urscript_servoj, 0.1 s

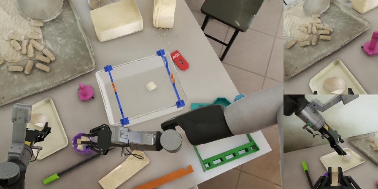R joints 69 34 -119 -102 61 -23 -17, 383 125 128, 42 89 -18, 91 -42 3, 13. L joints -3 12 -8 -108 38 50 -57, 500 273 80, 68 -15 -72, -43 -88 -22, 70. Camera 181 27 968, 30 -12 -94, -38 -93 0
servoj([1.2084, 0.5878, -2.0745, -1.7786, 1.0643, -0.4053, -0.3043]) # right
rq_move(207) # right
servoj([-0.0450, 0.2061, -0.1359, -1.8838, 0.6645, 0.8648, -0.9908]) # left
rq_move(1) # left

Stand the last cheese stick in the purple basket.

servoj([1.1802, 0.5636, -2.0698, -1.7674, 1.0561, -0.4202, -0.3396]) # right
rq_move(218) # right
rq_move(0) # left
